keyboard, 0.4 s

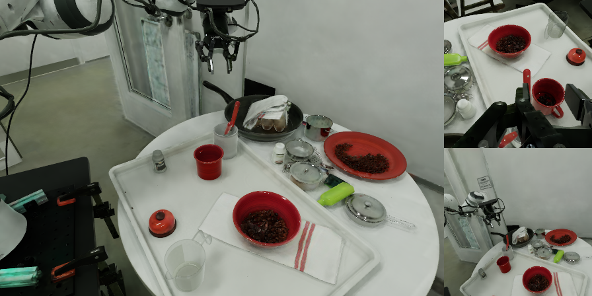R -5 288 744, 10 60 -79, -99 0 -13, 41. Camera 587, 0 61 79, 100 0 0

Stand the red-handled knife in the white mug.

> f1 s1
